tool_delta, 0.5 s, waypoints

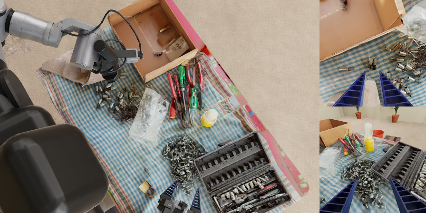R 90 1173 -24, 38 37 85, 91 0 -41, 71. L -152 1213 380, 25 97 3, 15 0 -99, 30. Camera 1274, 0 98 20, 100 0 0

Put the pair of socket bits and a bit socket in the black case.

R500500500500500500501 L497499544500500502501
